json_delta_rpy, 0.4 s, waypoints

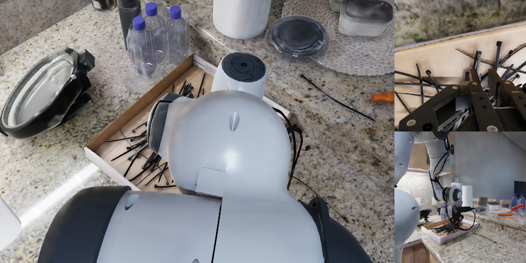R 534 206 61, 5 11 -99, -93 36 -1, 18. Camera 98 12 861, 49 28 -82, 50 -86 0

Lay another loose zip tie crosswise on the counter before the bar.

{"arm": {"position": {"x": 5.2, "y": 9.2, "z": -5.7}, "rotation": {"roll": 1.1, "pitch": 0.0, "yaw": -0.9}}}
